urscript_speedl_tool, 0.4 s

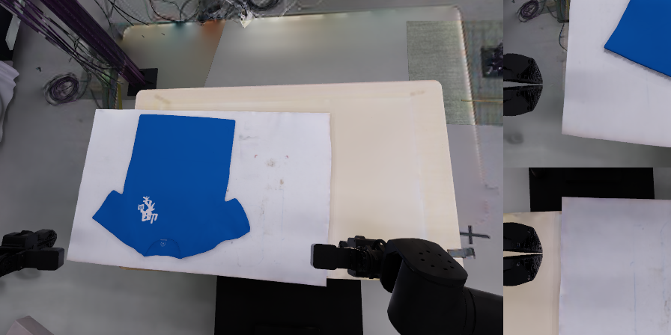R 140 809 -62, -17 99 1, 7 1 100, 0. L -696 814 -28, -19 96 19, -11 18 -98, 0. Camera 881, -12 97 20, 99 12 0

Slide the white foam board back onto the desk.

speedl(in_tool([0.000, -0.003, 0.025, 0.00, 0.00, 0.00]), a=5) # right
rq_move(255) # right
speedl(in_tool([0.003, 0.009, 0.023, 0.01, 0.00, -0.01]), a=5) # left
rq_move(254) # left
